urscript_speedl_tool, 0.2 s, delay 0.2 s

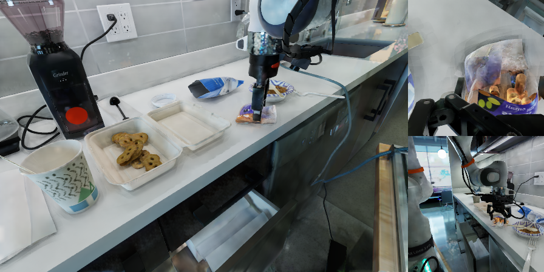R 141 284 517, 0 100 0, -36 0 -93, 83. Camera 303, -4 56 83, 100 8 0

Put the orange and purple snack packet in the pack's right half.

speedl(in_tool([0.000, 0.000, 0.000, 0.04, 0.02, 0.00]), a=5)
rq_move(122)
